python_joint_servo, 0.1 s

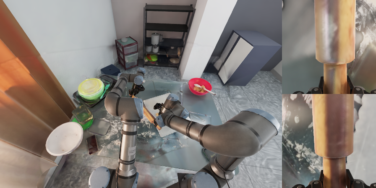R joints -58 -102 -120 -50 112 -6, 414 -63 69, -24 30 -92, 55 -74 -38, 37. L joints -94 -141 -54 -90 107 137, 731 182 68, -24 30 -92, -56 74 38, 37. Camera -71 48 992, 67 4 -74, 5 -100 0
right.servo_j([-1.018, -1.788, -2.102, -0.878, 1.961, -0.102])
right.gripper.move(0.037)
left.servo_j([-1.632, -2.454, -0.944, -1.577, 1.863, 2.389])
left.gripper.move(0.037)

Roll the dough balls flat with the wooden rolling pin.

right.servo_j([-0.781, -1.838, -2.089, -0.675, 1.878, 0.343])
right.gripper.move(0.000)
left.servo_j([-1.563, -2.433, -1.018, -1.402, 1.855, 2.659])
left.gripper.move(0.000)
